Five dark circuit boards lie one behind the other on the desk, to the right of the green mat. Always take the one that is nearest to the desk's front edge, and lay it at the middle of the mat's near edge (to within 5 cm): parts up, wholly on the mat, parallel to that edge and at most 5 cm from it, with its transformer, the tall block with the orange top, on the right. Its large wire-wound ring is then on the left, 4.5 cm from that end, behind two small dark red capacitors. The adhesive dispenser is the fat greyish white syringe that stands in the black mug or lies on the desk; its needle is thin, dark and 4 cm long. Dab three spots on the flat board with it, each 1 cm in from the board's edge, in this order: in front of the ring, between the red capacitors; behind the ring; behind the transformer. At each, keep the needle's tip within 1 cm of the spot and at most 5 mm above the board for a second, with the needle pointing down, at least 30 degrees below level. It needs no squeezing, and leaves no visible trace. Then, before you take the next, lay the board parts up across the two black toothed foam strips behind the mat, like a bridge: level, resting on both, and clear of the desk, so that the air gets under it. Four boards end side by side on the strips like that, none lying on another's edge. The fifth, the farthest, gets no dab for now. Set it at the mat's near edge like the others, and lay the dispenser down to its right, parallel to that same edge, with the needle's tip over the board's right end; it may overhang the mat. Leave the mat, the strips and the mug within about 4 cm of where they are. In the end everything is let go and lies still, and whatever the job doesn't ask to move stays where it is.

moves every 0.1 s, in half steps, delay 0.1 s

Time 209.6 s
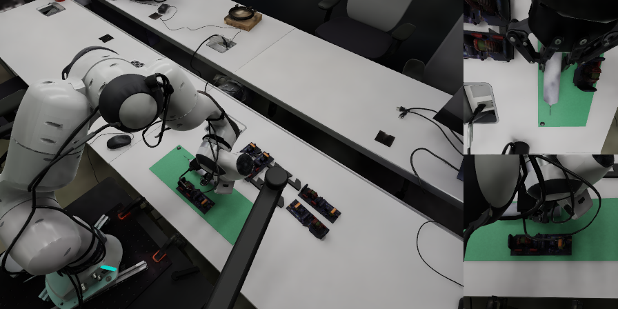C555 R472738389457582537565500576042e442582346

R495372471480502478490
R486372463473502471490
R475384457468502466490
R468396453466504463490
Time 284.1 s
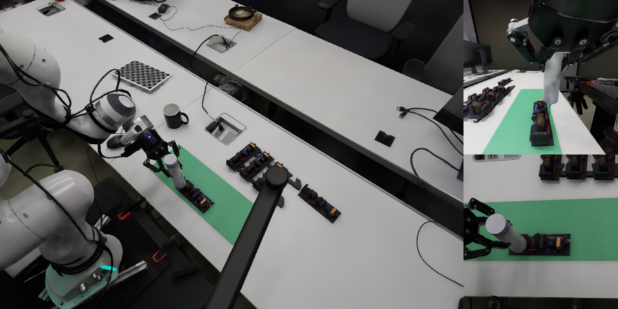C555 R451698366562555445567498574042e370566342

R510540512499500508490
R508538510499500508490
R506534509499500508490e491528529
R505532507499498508490e489524524
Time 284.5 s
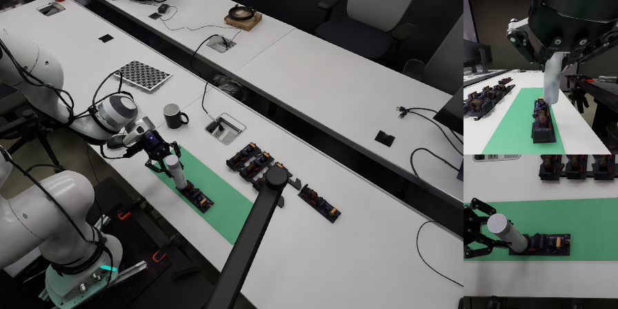C555 R452701367562555444567499574042e369568345

R505532507499498506490
R505530505499498506490
R503528505499498506490
R501528504499498506490
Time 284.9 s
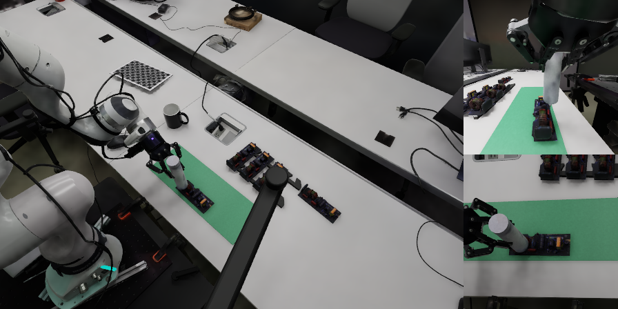C555 R452702367562555444568499574042e368570346

R501528504499498506490
R501528504499498508490
R503528505499498508490
R503528505499498508490
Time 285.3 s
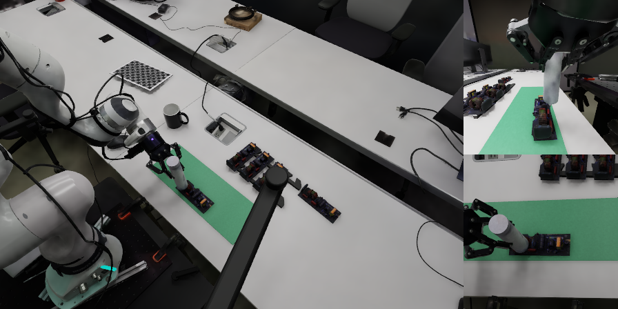C555 R452703367562555444568499574042e368571347

R503528505501498508490
R503528505501498506490
R503526505501498506490
R504526503499498506490
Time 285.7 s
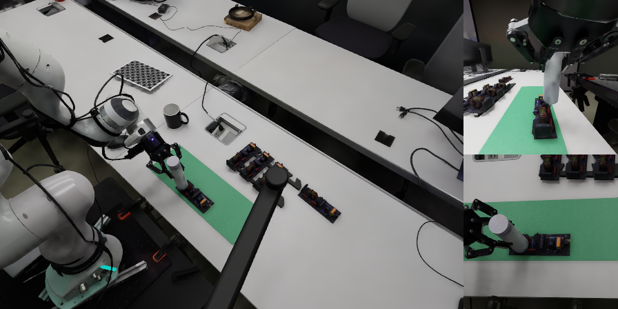C555 R452703367562555444567499574042e367571347

R504524503499500508490
R502524502499500508490
R504520503499500506490
R504514503
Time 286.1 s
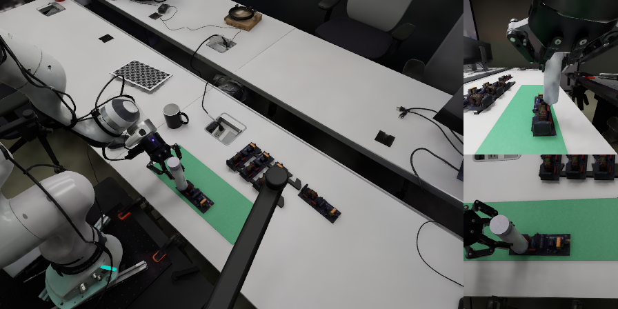C555 R452705367561556444567500574042e367572348

R504508501
hold
hold
hold
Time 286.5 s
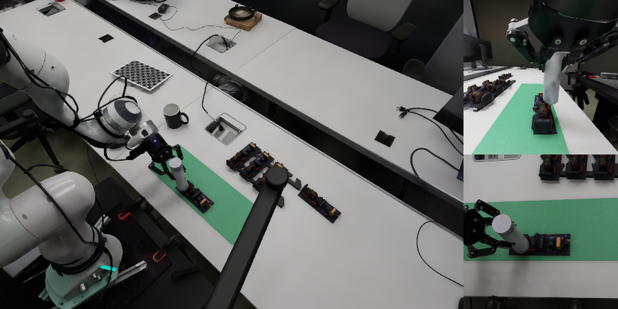C555 R452706368561556444567501574042e368573349

hold
R498496500
R498490498
R495480495
R492470490
R487454483
R480438476
R470422466
R463414457
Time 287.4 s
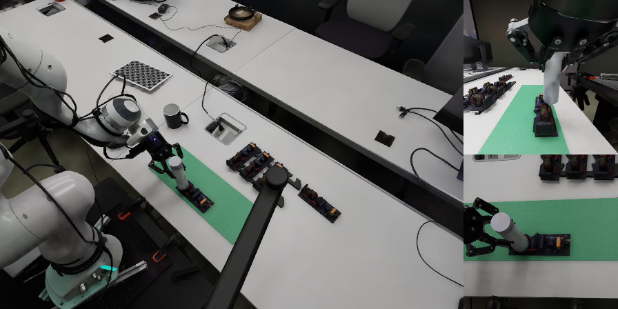C555 R452703368561556444567500574042e367571347

R472416475
R485424493
R511440520
R535452541
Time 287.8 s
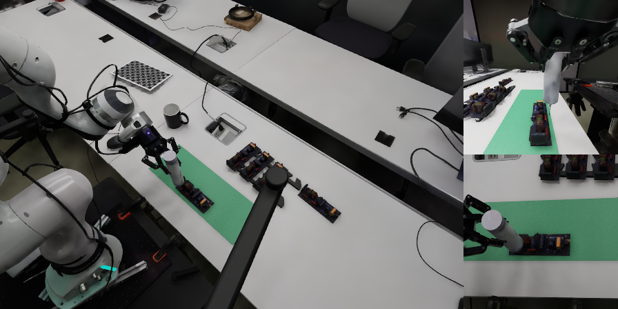C555 R450694367561556445567501574042e370564340

R536462537
R549474545
R558488551494498497490
R549494545493498495490e488538545
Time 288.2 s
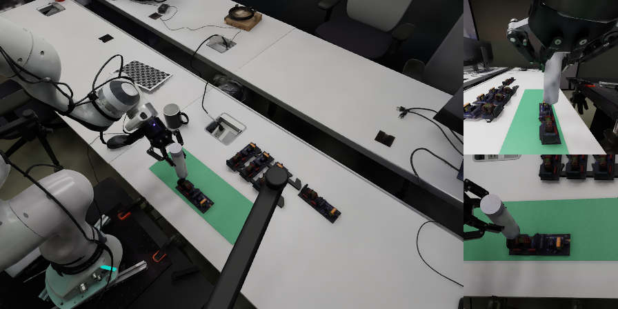C555 R455691374559559446567501574042e373564341

R540512538495498495490e480548551
R529528532495498495490
R515544519497496495490
R505550507497498495490
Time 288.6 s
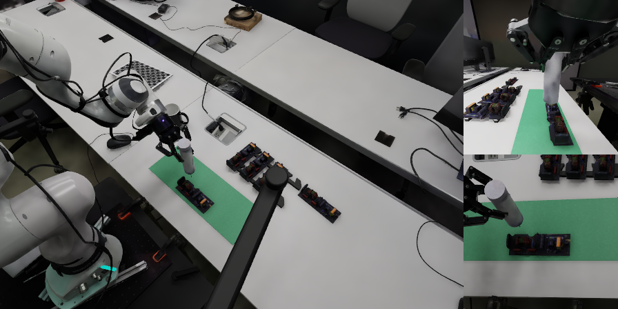C555 R460693379560558445567501574042e372569347

R502538500
R498530498
R496524497
R496516499
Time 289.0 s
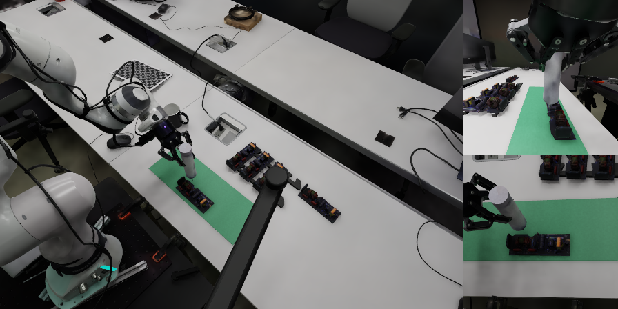C555 R460700378561557444567502574042e369574352

R496514497
R496512497
R496510497
R496510497
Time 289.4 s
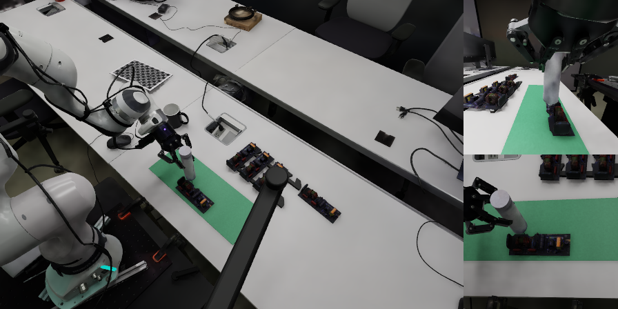C555 R460703378561557444566503575042e369576353

R497510495
R497508495
R497506495
R497504495
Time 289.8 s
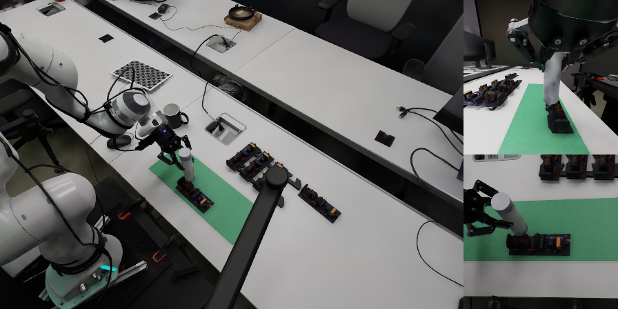C555 R459705377561557444566503575042e368577354

R497504495
R499502496
R499502496
R499502496
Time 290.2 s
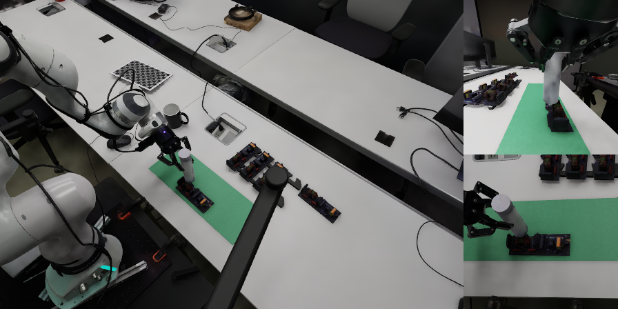C555 R459706377561557444566503575042e368578354

R499502496
R499500496
R499500496
R499500496
R499500496
R499500496
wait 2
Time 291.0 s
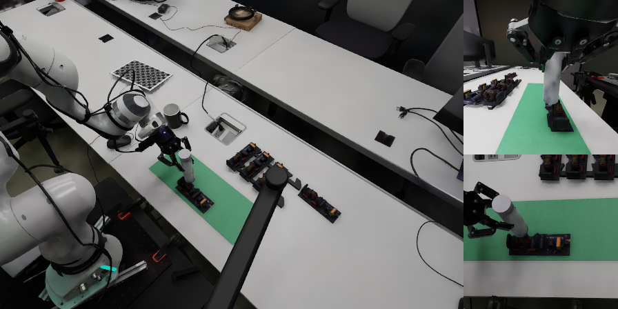C555 R459707377561557444566503575042e368578355

hold
hold
hold
hold
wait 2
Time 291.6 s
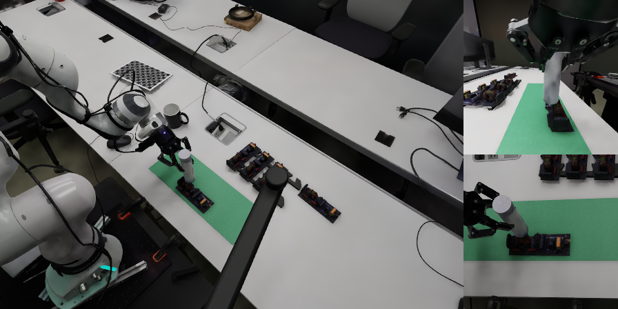C555 R459706377561557444567502574042e368578355

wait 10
R498488500
R500478502
R508466503
R516454503500500498490
R532446494
R544440482
R554448463
R559460446
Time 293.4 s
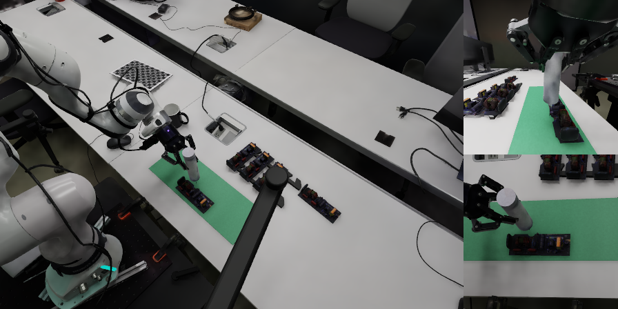C555 R465702376561555444568499573042e369577354

R558480437497494506490
R554492439497494506490
R537496454499494508490
R529500463499494506490
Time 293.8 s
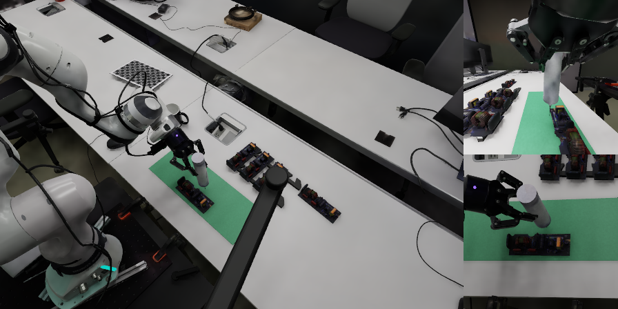C555 R474700368562555443568498573042e372576354

R526502470497494506490e508496499
R520502477497494506490
R518504479495494503490
R515506482495494503490
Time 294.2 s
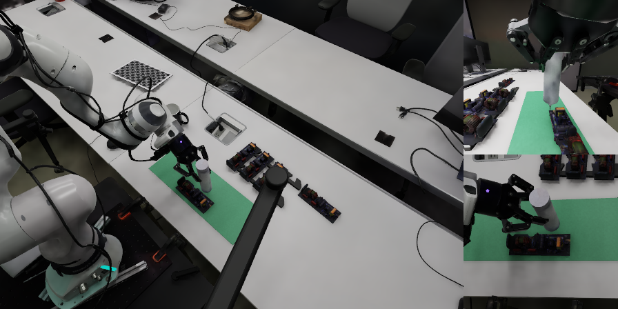C555 R476703364561556444569499573042e373576355

R511504486496494501490
R506506487496494501490
R502508490496494501490
R501508492496494501490
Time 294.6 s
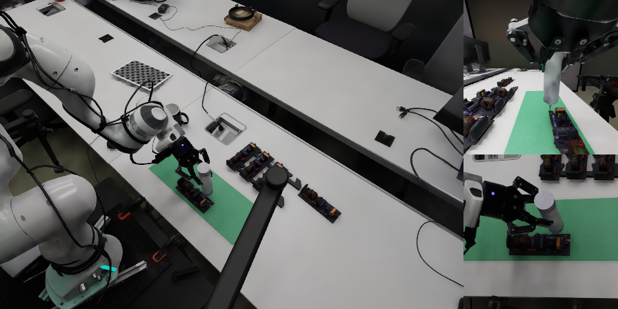C555 R477704362561556444568499573042e373577356

R499506494496496501490
R501504494
R501502494
R501500496
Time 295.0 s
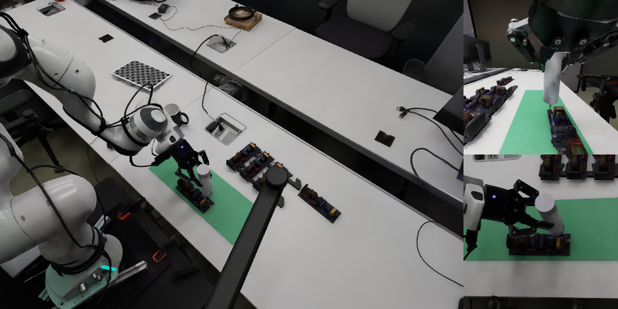C555 R477706361561556444567500574042e373579357

R501500496
R501500496
R501502496
hold
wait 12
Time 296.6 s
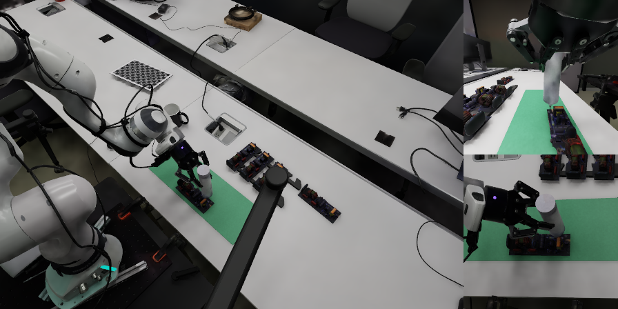C555 R477706361562555444567501574042e373579357

hold
R504488501
R507476505
R514462513502500502490
R520446522503500505490
R519442530510500514490
R514442537516498521490
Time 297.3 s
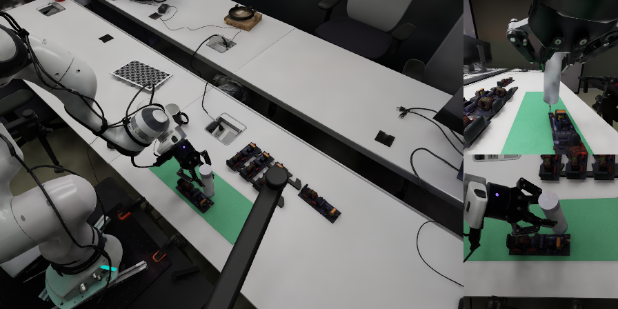C555 R480704361562555444567500574042e374578357

R507454538527498531490
R500468535533500541490
R495484526536500547490
R492492523538500550490
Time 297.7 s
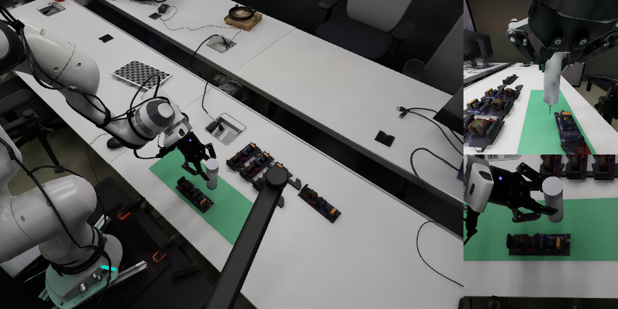C555 R483700365556567451566500575042e380570351

R489498524541500552490
R486502530543500553490
R481508537545502553490
R480510543544500551490
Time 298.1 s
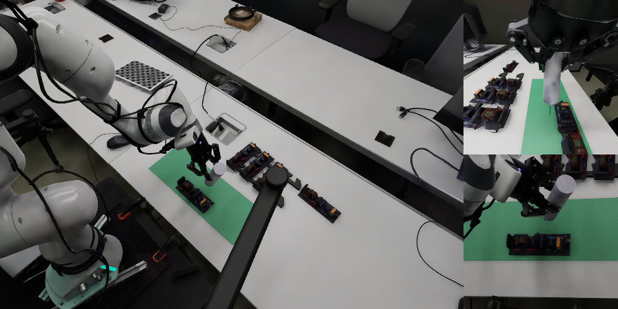C555 R485702366540584464566501575042e395561343

R479510547544500549490
R481510549542498546490
R483514550543498544490
R484514552543496544490
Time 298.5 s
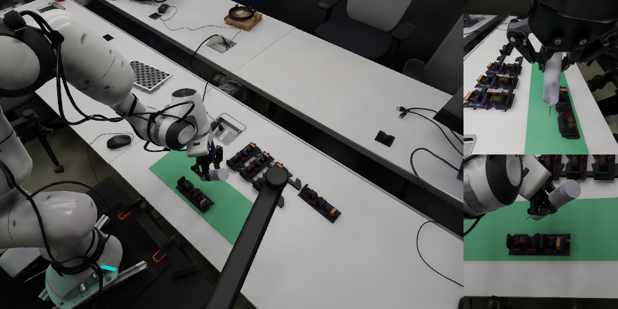C555 R483707369518597481567502574042e408558337

R488516557543496542490
R489518561541496542490
R486522567541496542490
R481530570541496544490
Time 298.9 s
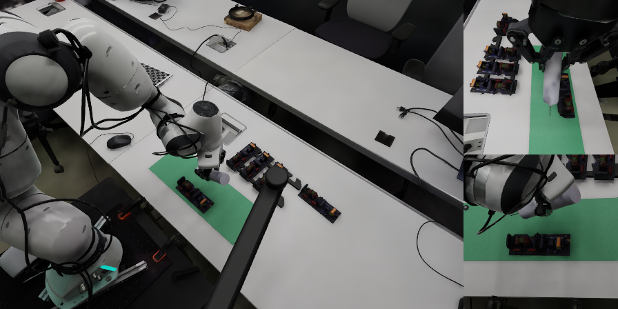C555 R481712373497600501566501575042e419559334

R476540575541496544490
R473546579540496546490
R473550580539498544490
R472550584539498542490
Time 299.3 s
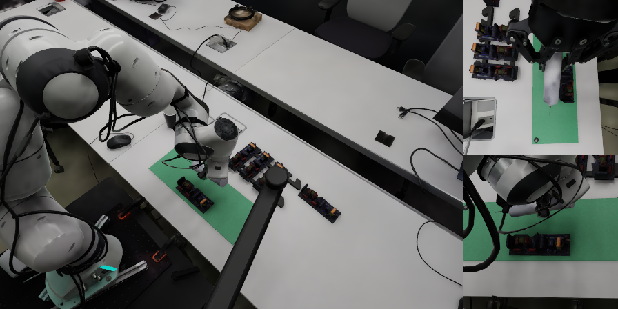C555 R477719378477596518566501575042e429564334

R477552579534498537490
R480554574531498530490
R489552563522498522490
R492548553518500515490
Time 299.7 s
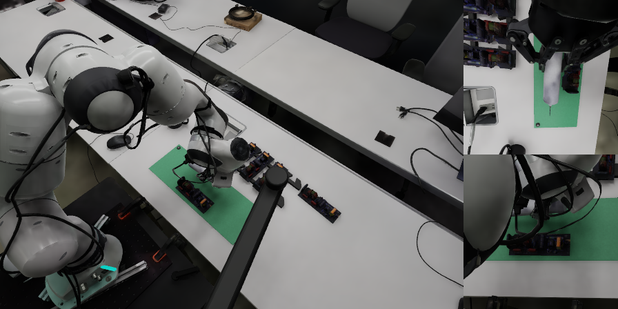C555 R473727384463588530565502576042e439572337

R496534546514500511490
R496524542513500508490
R497516540511500506490
R499508538511500506490
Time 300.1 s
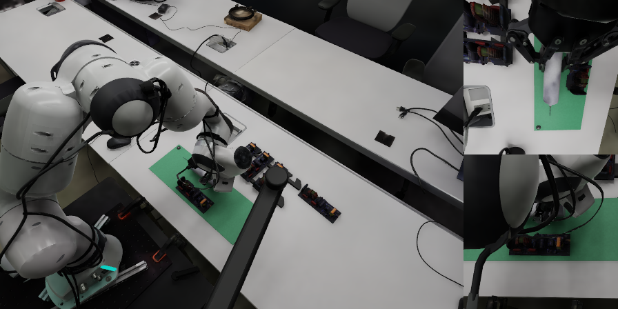C555 R473735385460586531565502576042e444578340

R499508536509502506490
R500508535509502506490
R498510534509502506490
R498506534509502504490
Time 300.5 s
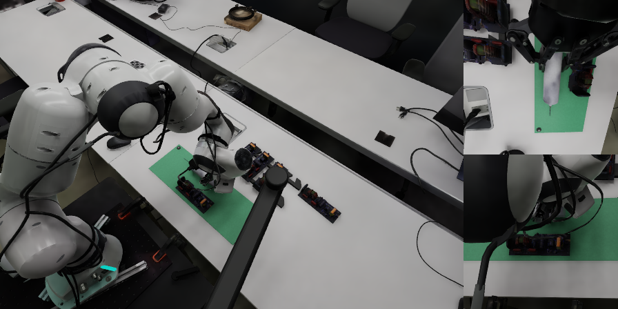C555 R473737386459586532565503576042e445580341

R498506532509502504490
R498504532509502504490
R498504532509502504490
R498504532508502503490
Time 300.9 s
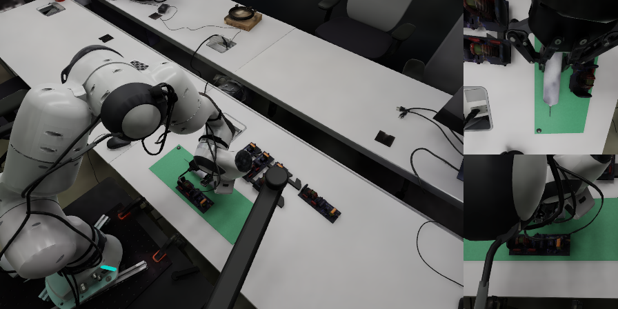C555 R473738386459585532565502576042e446581341

R498502532508502503490
R498502532508500503490
R498502532508500503490
R498502532508502503490
R497500530508502503490
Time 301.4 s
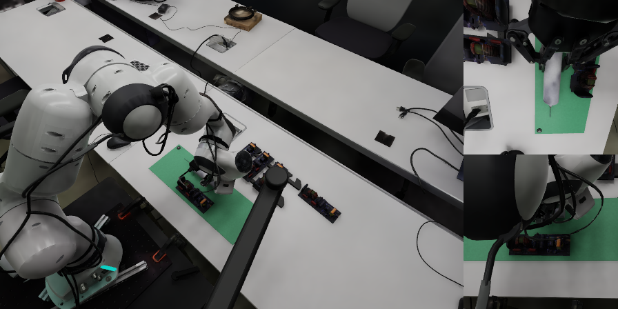C555 R473739387459585533565501576042e446581341

R496498522506500503490
R498496512
R497496504
R498496500
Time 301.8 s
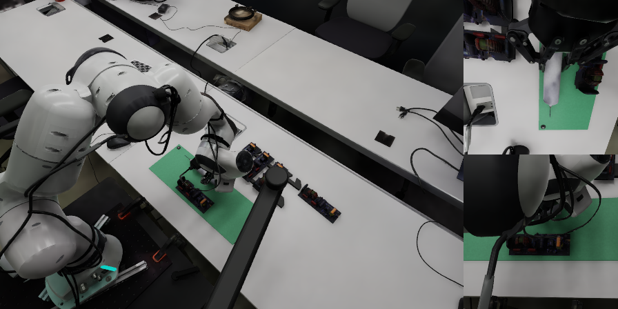C555 R473739390458584536565500576042e447583342

R499498496
R499498496
R499498496
R499498496
R499498496
R499498496
R499498496
R499498496
R499498496
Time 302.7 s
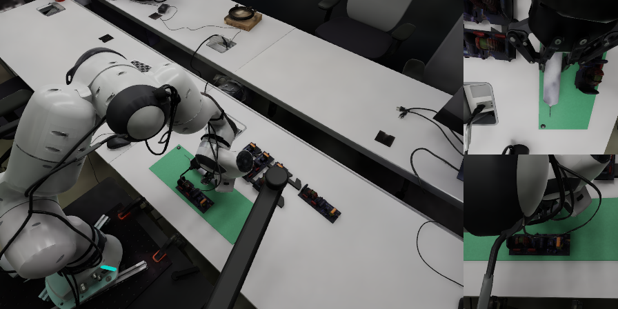C555 R473739390458583536565500576042e447583342

R498498498
R498498498
R498498498
R498498498
R498496498
R498496498
R498496498
R498496498500500500524
R498496500500500500523
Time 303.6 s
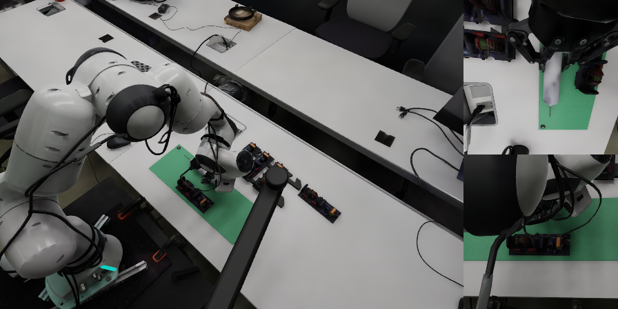C555 R473739390458584536565500576042e447583342

R498496500500500500523
R500498500500500500516
R500500498498500500507
hold
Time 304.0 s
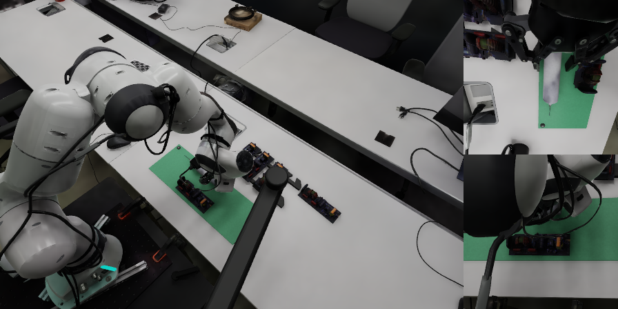C555 R472738390458583536565500576065e446582342

R500504498
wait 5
R500482500
R500460498
R493440493495500495505
R484422487491500492505
R470426476485502483500
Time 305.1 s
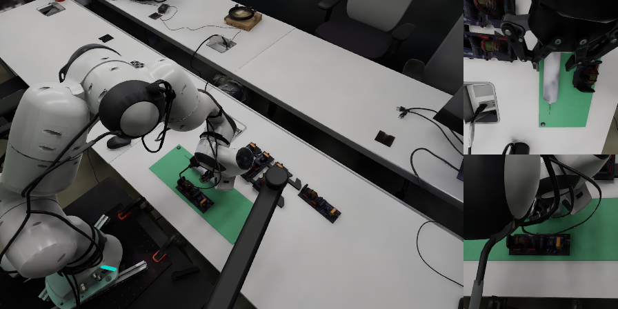C555 R473735390459584535565500576069e444579341

R459436468480502476500
R447456456473502469500
R440472448470502466500
R441480444468502464500
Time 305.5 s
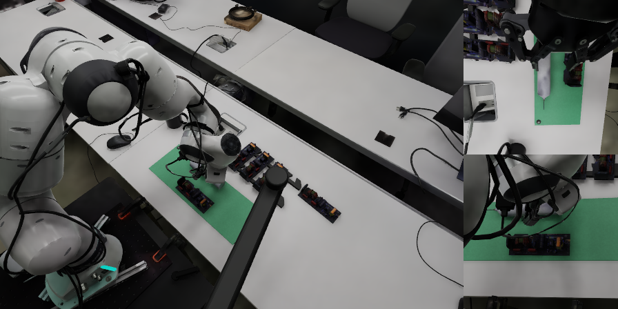C555 R468727387468591527566501575071e434570340

R447482448470502464500
R463484459477502471500
R474484465482502474500
R483484470486502477500
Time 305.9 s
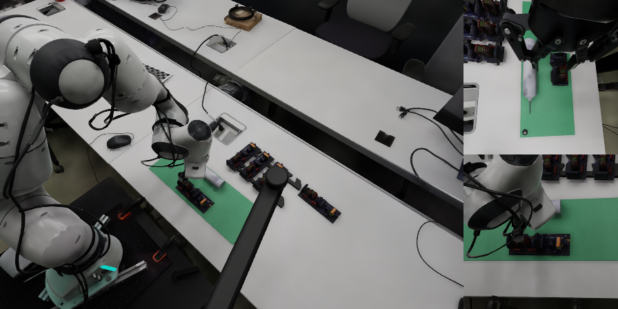C555 R459726380483598513567502574071e422565341

R487486471487500479500
R488486477489500482500
R492486486492500486500
R494486489492500486500
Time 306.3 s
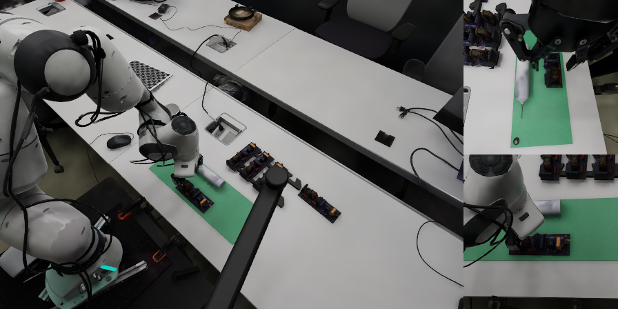C555 R456726376491599505568502574071e416563342

R496488491494500487500
R494488491494500487500
R492488490494498487500
R495488495496498489500
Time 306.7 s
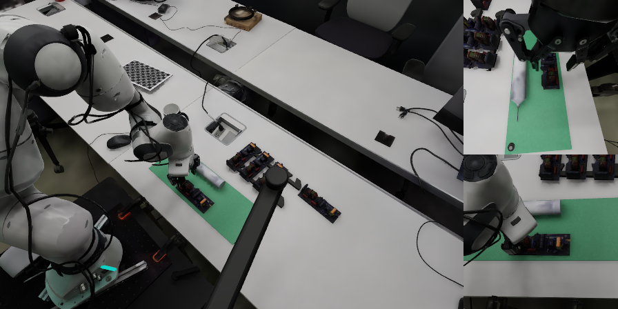C555 R454725374496600501568502573071e412563342

R498488500499498492500
R504490503
R508490503
R509490504
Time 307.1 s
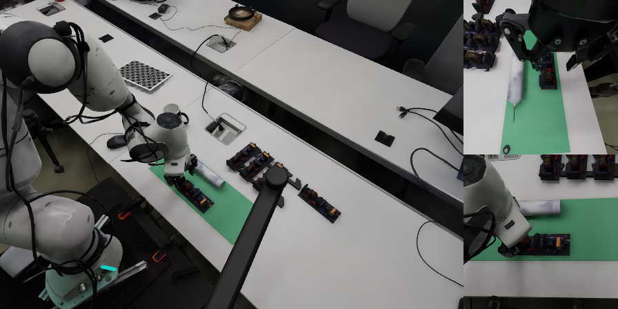C555 R453725373499600499568502573071e410562343

R507490505
R505490505
R504494503
R502496502
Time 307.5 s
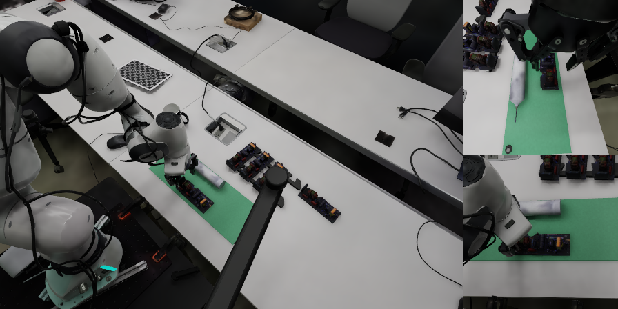C555 R453724374500600500568500573071e410562342

hold
hold
hold
hold
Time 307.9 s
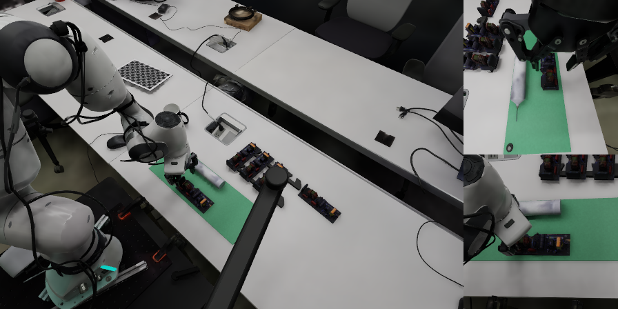C555 R454724374501600500568500574071e410561342

hold
hold
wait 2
R498522502
R500536500
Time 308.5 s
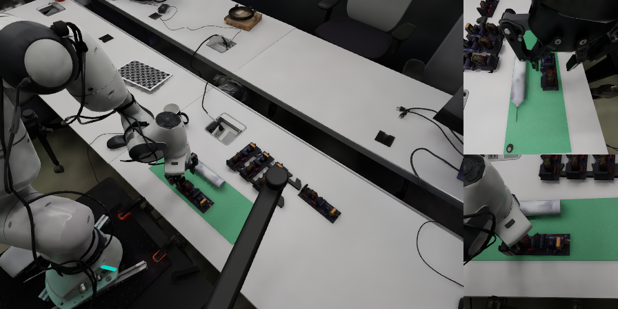C555 R454724374500600500568500574071e410562342

R502540498
R507548497
R510548500
R511548504
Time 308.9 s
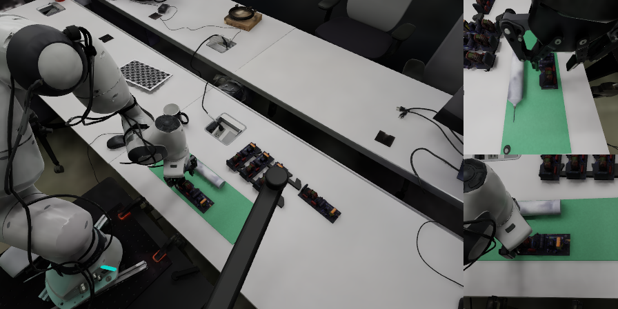C555 R452727373500600500568500573071e413563343

R511542506
R511538506
R511538506
R509538506
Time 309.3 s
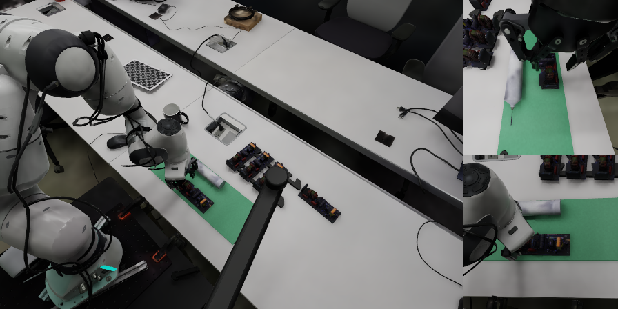C555 R453730373500600500568500573071e416566345

R509534506
R509534504
R509532504
R508528503
